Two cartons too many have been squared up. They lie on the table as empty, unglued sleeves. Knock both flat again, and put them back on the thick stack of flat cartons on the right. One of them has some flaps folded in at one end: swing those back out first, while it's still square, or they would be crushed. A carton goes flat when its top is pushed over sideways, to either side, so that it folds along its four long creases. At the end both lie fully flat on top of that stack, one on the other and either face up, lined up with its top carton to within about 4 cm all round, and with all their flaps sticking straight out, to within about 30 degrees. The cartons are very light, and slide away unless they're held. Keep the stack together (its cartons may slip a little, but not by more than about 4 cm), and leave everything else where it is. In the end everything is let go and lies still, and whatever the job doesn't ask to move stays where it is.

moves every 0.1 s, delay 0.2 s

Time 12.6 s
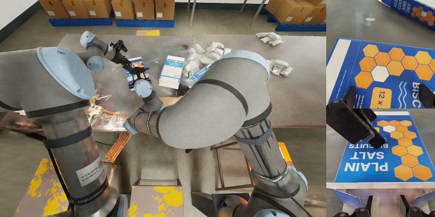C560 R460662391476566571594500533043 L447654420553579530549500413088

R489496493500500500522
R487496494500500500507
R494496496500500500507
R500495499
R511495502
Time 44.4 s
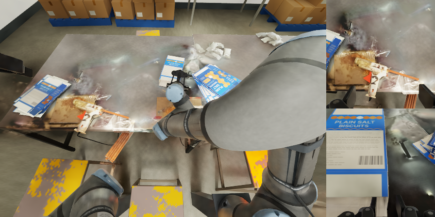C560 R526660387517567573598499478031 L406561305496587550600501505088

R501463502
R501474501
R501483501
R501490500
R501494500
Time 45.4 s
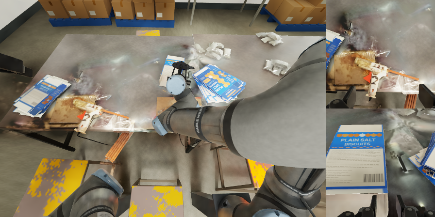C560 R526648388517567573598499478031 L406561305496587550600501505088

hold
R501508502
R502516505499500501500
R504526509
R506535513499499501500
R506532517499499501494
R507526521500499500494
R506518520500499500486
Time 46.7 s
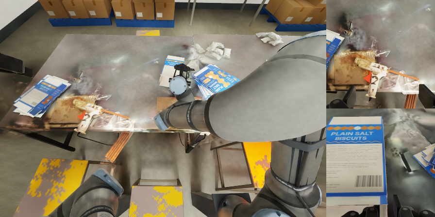C560 R529658396515567572598500479020 L406561305496587550600501505088

R500502501500500500489
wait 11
R500494499
R500486499
R500468499
R500451500
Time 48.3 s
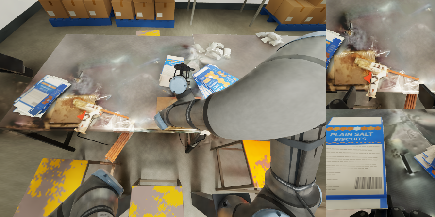C560 R529658397515567572598500479003 L406561305496587550600501505088

R499441500
R499436501
R499445500
R500455500
R500470500
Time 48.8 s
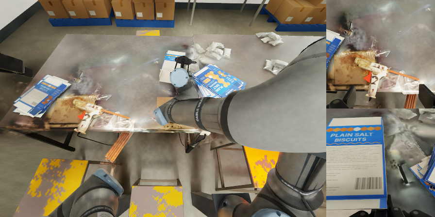C560 R529645397516567572598500479003 L406561305496587550600501505088

R500481500
R500489500
R500493500
R500496500
R500497500
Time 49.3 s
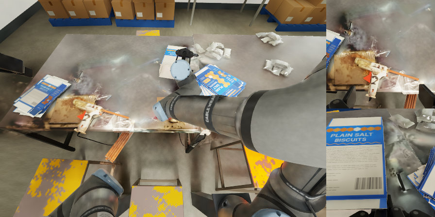C560 R529637397516567572598500479003 L406561305496587550600501505088

hold
hold
hold
hold
hold
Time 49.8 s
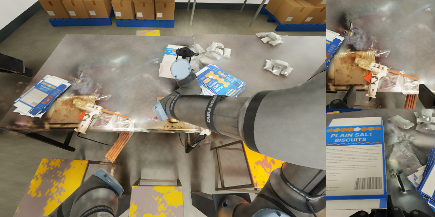C560 R529636397515567572598500479003 L406561305496587550600501505088

R507501499500498500497
R515501499500495500497
R538501497500489500497
R558501496500483500497
R579500494500477500497
R593499493500473500497
R602499492501470500497
R606498491501469500497
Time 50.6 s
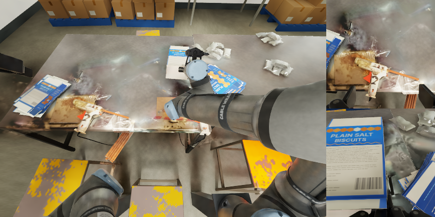C560 R541636396506568573600500492003 L406561305496587550600501505088

R609498490501468500497
R610498490501468500497
R611498489501468500497
R611498490501468500497
R611500490501468500497
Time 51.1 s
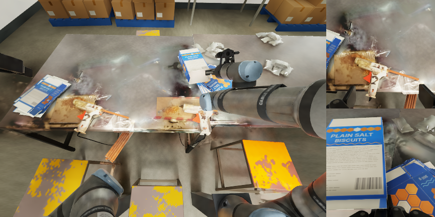C560 R573636395482568571597501524003 L406561305496587550600501505088

R611500490501468500497
R601501490501471501497
R591503491501474501497
R566513493501481501497
R544522495501488501497
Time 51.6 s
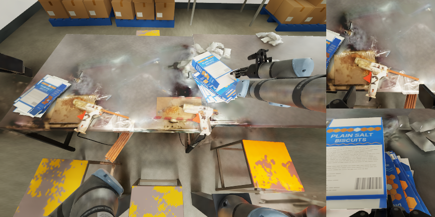C560 R606636394460568562584500554003 L406561305496587550600501505088

R524525496504493497497
R511524497507497493497
R502518496514498483497
R496514494520499475497
R492511493525500468497
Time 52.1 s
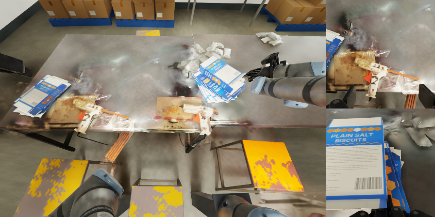C560 R619640393454567558576496565003 L406561305496587550600501505088

R491508492529500464497
R491505492530500463497
R492504492530500463497
R493506492525500469497
R494505493520500475497
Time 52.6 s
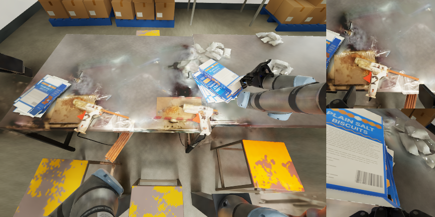C560 R618644391474560575568456559003 L406561305496587550600501505088

R496504495513500484497
R497503496508500490497
R498503497504500495497
R498503498
R498503499
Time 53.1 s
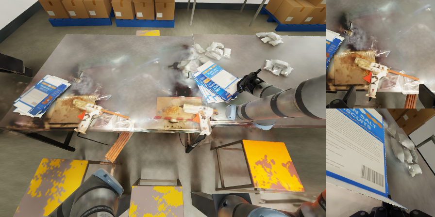C560 R616644390487548587555431547003 L406561305496587550600501505088

R499503499
R499503499
R499503499
hold
hold
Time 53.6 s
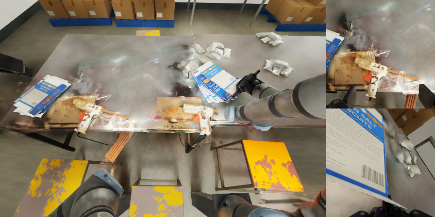C560 R616645389487547587553429546003 L406561305496587550600501505088

hold
hold
hold
hold
R501499501500500500514
R501499501500500500510
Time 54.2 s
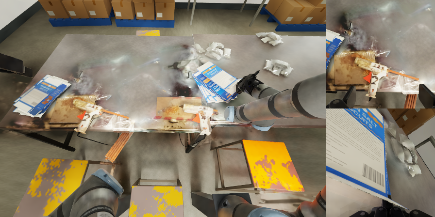C560 R616645389487547587553429546003 L406561305496587550600501505088

R501499501500500500510
R500498501500500500510
R501498500500500500507
hold
hold
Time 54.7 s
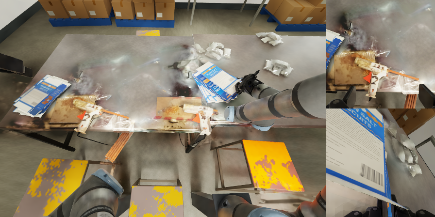C560 R616646389487548587553430547014 L406561305496587550600501505088

hold
hold
hold
hold
hold
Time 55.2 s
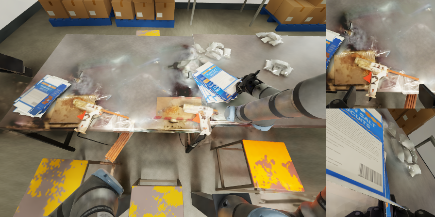C560 R616645389487548587554429547013 L406561305496587550600501505088

hold
R503499494
R506496488
R508488473
R509480459
R506465458494501507494
R504453460489501515494
R496446474480501525486
R489441486473501534486
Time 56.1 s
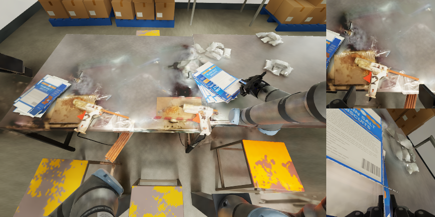C560 R618640381487549586555431547013 L406561305496587550600501505088

R472455505467500540489
R457468519465500544493
R453489523468500539495
R453506522472501534500
R470519509480501524500
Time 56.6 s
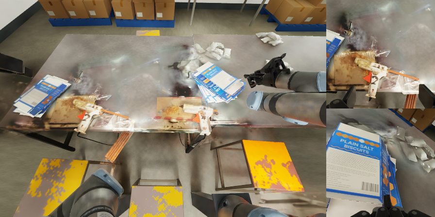C560 R613627379468563570572468562000 L406561305496587550600501505088

R485530496487500515500
R501533484493500508500
R512533477496500504500
R515531477
R514527481
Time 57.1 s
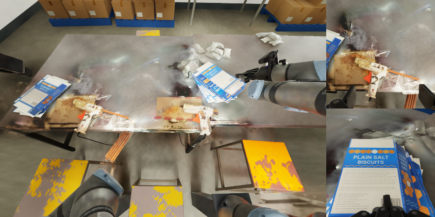C560 R605631381452567557576499565000 L406561305496587550600501505088

R509520487
R506513492
R503508495
R501505497
R500504498
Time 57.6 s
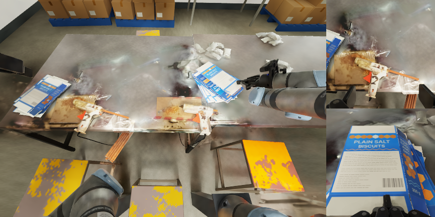C560 R609638376452567556576500565000 L406561305496587550600501505088

R500503499
R500503500
hold
hold
hold
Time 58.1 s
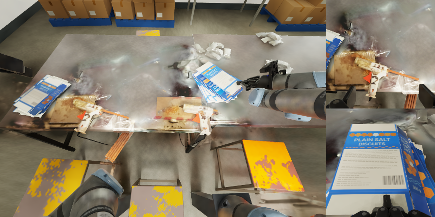C560 R609639375452567556576501565000 L406561305496587550600501505088

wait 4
R495494505
R491490511
R478489526
R466490540
R462498544
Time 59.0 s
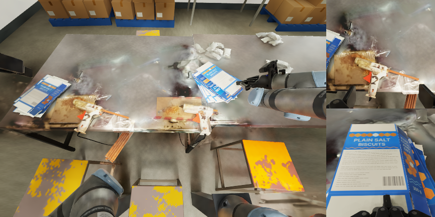C560 R608639376452567556576501565000 L406561305496587550600501505088

R460508543
R465520530
R471529517
R479531507
R485531501
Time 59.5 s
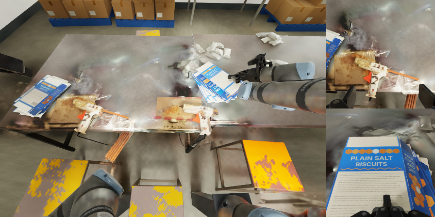C560 R598639387452567556576501565000 L406561305496587550600501505088

R490527498
R494522498
R496515498
R498510498
R499506498
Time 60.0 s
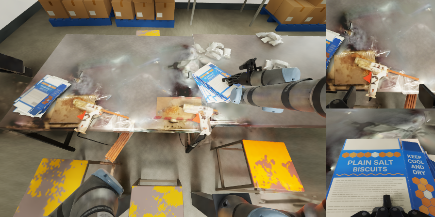C560 R593647388452567556576500565000 L406561305496587550600501505088

R499504499
R499503499
R499502499
hold
hold
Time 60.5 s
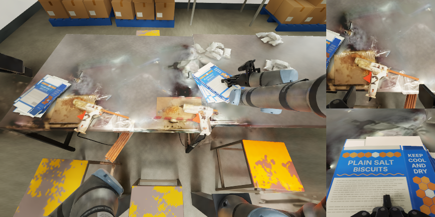C560 R593648388452567556576500565000 L406561305496587550600501505088

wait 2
R501493499
R502485498
R505465493
R509445489
R517434480498500497522
R523430473496500496522
R529431465494500494540
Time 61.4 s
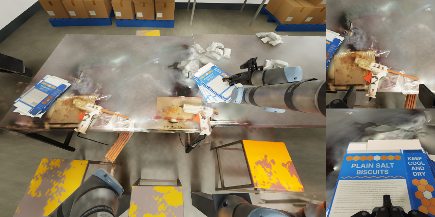C560 R594643387452568556576501565000 L406561305496587550600501505088

R533433460492500493540
R536434457492500492540
R538434455491500492540
R536437456492500492540
R535440458492500492540
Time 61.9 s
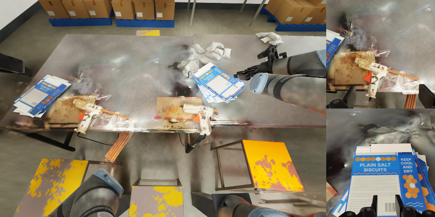C560 R602624377456574551576501565034 L406561305496587550600501505088

R528451466494500494540
R522461474495500495535
R515473483497500497523
R510482490498500498514
R506488495500500499506
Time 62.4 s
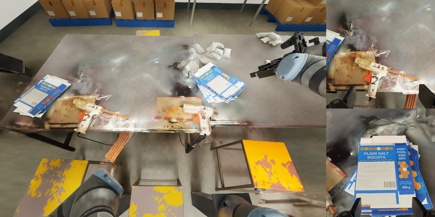C560 R611609366462581544576501565077 L406561305496587550600501505088

R504492498
R502493499
R502494500
R501495500
R501496500
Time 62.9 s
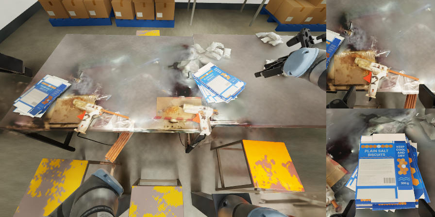C560 R613606364462582543576501565087 L406561305496587550600501505088

hold
hold
hold
hold
hold
